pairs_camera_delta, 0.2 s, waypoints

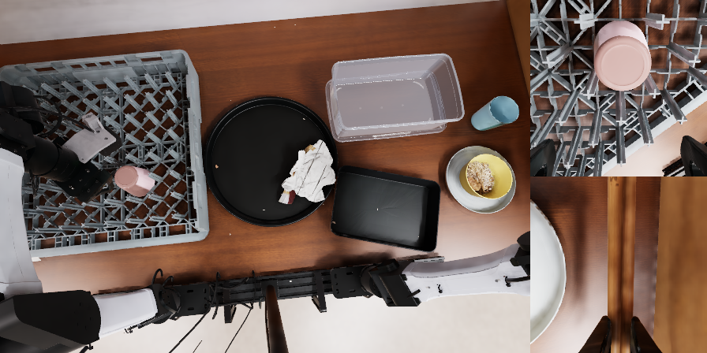R 697 3 678, 28 -6 96, 95 -11 -29, 13. L -353 -1 593, 0 20 98, 78 61 -12, 77. Camera 778, 0 -19 -98

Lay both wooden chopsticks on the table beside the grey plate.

R: position x=+8 y=+0 z=+64 rotation rx=+0.9 ry=-2.6 rz=-3.1 grip=-4 | L: position x=+0 y=+0 z=+0 rotation rx=+0.1 ry=+0.0 rz=+0.0 grip=+1
